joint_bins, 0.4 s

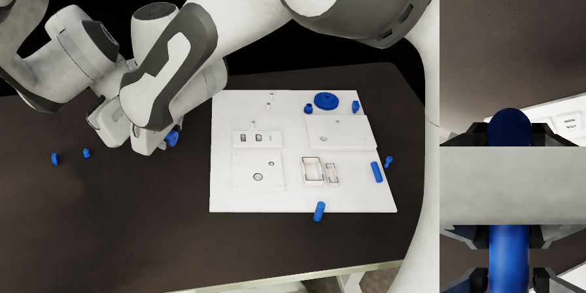R joints 16 29 14 -120 -12 147 27, 503 47 100, 1 0 -100, 84 -54 0, 39. L joints 3 33 -12 -114 -34 123 4, 523 79 97, -34 -53 -78, 84 -54 0, 32. Camera -107 5 716, 68 -7 -73, -10 -99 0

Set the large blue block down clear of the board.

120 109 128 112 137 127 129 133 135 122 133 119 132 123 140 72
